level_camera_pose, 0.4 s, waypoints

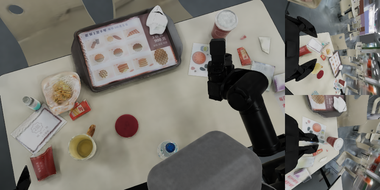R 307 1027 410, 30 68 67, 94 -33 -9, 9. L -392 884 13, 8 56 82, 99 3 -11, 92. Camera 1140, 0 97 24, 100 0 0
R577757353530568567594467491009 L402721253508556582599503489092

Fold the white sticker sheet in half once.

R570757354534566567592461491000
